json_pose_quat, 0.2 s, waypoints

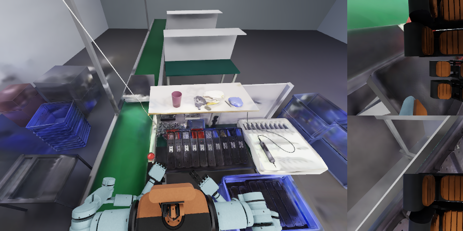R 269 -224 44, 45 2 -89, -86 -26 -44, 145, tips -79 -43 124, -126 -204 92, -100 -217 87, -14 -82 62, 5 -92 53. L 399 90 35, 40 26 -88, 91 -23 34, 22, tips -73 83 100, -72 113 107, -48 123 106, -12 83 62, 8 92 53. Camera -84 0 1219, 68 -4 -73, -6 -100 0
{"right": {"position": [0.269, -0.224, 0.044], "rotation": [0.147, -0.773, 0.592, -0.176], "gripper": 0.145, "thumb": [-0.079, -0.043, 0.124], "index": [-0.126, -0.204, 0.092], "middle": [-0.100, -0.217, 0.087], "ring": [-0.014, -0.082, 0.062], "little": [0.005, -0.092, 0.053]}, "left": {"position": [0.399, 0.090, 0.035], "rotation": [0.026, 0.746, 0.619, 0.244], "gripper": 0.022, "thumb": [-0.073, 0.083, 0.100], "index": [-0.072, 0.113, 0.107], "middle": [-0.048, 0.123, 0.106], "ring": [-0.012, 0.083, 0.062], "little": [0.008, 0.092, 0.053]}}

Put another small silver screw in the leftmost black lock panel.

{"left": {"position": [0.399, 0.090, 0.032], "rotation": [0.026, 0.745, 0.619, 0.246], "thumb": [-0.073, 0.082, 0.101], "index": [-0.071, 0.113, 0.107], "little": [0.008, 0.091, 0.052]}}
